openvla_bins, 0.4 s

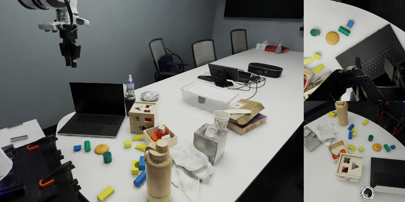R -371 -168 868, -6 94 33, -78 -25 57, 44. Camera 646, -1 -90 -44

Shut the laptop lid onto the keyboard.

132 131 173 133 109 116 128
